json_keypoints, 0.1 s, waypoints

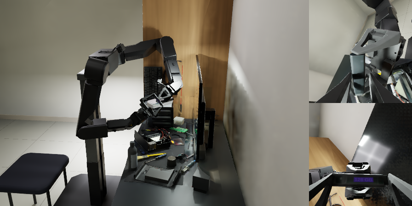R 321 -71 297, 73 10 67, 65 -38 -66, 92. L 331 -58 303, -62 -72 -29, -36 60 -72, 31. Camera 477 -1704 884, -10 93 -34, 99 10 0
{"right": {"points": [232.9, -82.5, 216.5, 284.1, -49.7, 334.1, 357.4, -91.9, 260.8]}, "left": {"points": [406.1, 29.3, 338.0, 322.1, -42.5, 284.7, 340.2, -72.8, 321.3]}}

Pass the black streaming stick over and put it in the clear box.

{"right": {"points": [232.9, -82.5, 215.6, 287.6, -52.0, 329.9, 354.0, -90.2, 263.2]}, "left": {"points": [405.4, 29.8, 337.7, 325.6, -48.9, 292.4, 335.9, -66.1, 313.5]}}
